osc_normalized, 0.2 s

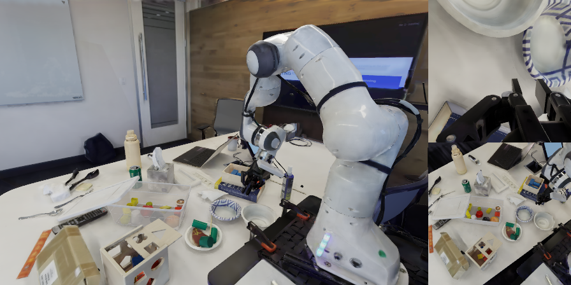R 440 -174 88, 11 48 -87, 50 73 46, 24. Camera -98 560 650, 68 -65 -33, -68 -73 3

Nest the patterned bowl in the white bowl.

[-0.031, 0.025, -0.023, 0.005, -0.051, 0.107, 0.45]
